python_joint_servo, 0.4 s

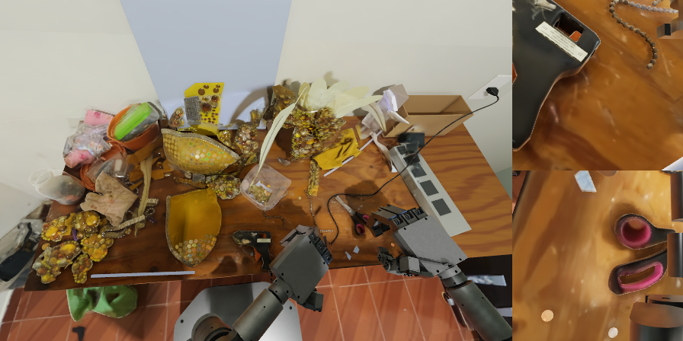R joints -122 108 -83 142 45 -43 121, 360 -376 94, 3 16 -99, -97 24 1, 25, tips -60 -73 131, -64 -103 127, -40 -121 127, -6 -90 65. L joints -113 -111 -17 47 -81 19 -95, 345 -153 51, 11 11 -99, 88 -47 5, 47, tips -57 82 129, -68 143 127, -40 156 127, -11 105 33. Camera 304 17 674, 43 -12 -90, -9 -99 9
right.servo_j([-2.124, 1.891, -1.457, 2.487, 0.782, -0.758, 2.111])
right.gripper.move(0.025)
right.move_thumb(-0.060, -0.073, 0.131)
right.move_index(-0.064, -0.103, 0.127)
right.move_middle(-0.040, -0.121, 0.127)
right.move_ring(-0.006, -0.090, 0.065)
left.servo_j([-1.964, -1.944, -0.292, 0.814, -1.421, 0.339, -1.661])
left.gripper.move(0.047)
left.move_thumb(-0.057, 0.082, 0.129)
left.move_index(-0.068, 0.143, 0.127)
left.move_middle(-0.040, 0.156, 0.127)
left.move_ring(-0.011, 0.105, 0.033)

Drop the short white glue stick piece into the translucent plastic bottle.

right.gripper.move(0.026)
right.move_thumb(-0.060, -0.074, 0.130)
right.move_index(-0.063, -0.103, 0.127)
left.servo_j([-1.885, -1.880, -0.368, 0.946, -1.392, 0.286, -1.693])
left.move_index(-0.067, 0.142, 0.127)
left.move_ring(-0.011, 0.105, 0.032)
